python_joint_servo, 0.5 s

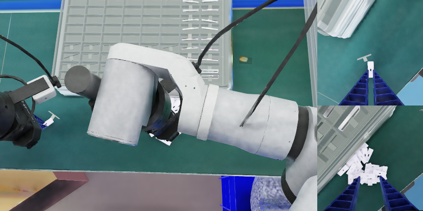R joints -58 -49 62 -117 -55 94 32, 311 -153 49, 15 -14 -98, -71 -71 -1, 43. L joints -61 58 -73 -120 59 69 63, 300 120 28, 12 -17 -98, -80 -60 0, 11. Camera 171 -204 715, 25 9 -97, 3 -100 -8
right.servo_j([-1.012, -0.848, 1.082, -2.044, -0.968, 1.638, 0.566])
right.gripper.move(0.043)
left.servo_j([-1.059, 1.009, -1.281, -2.092, 1.023, 1.208, 1.094])
left.gripper.move(0.011)

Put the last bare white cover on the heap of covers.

right.servo_j([-0.892, -1.218, 1.038, -2.097, -1.050, 1.416, 0.375])
right.gripper.move(0.042)
left.servo_j([-1.222, 0.595, -1.224, -1.902, 1.025, 1.438, 0.861])
left.gripper.move(0.005)
